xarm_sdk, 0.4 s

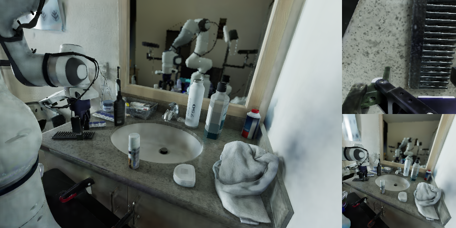R 304 248 14, -1 -4 -100, 74 67 -3, 85. Camera -43 -355 389, 81 46 -38, 53 -85 10
arm.set_servo_cartesian([303.6, 248.2, 13.6, -178.1, 1.3, 132.0])
arm.set_gripper_position(822)

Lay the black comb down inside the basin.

arm.set_servo_cartesian([305.6, 255.1, -1.9, -179.1, 0.0, 132.1])
arm.set_gripper_position(823)
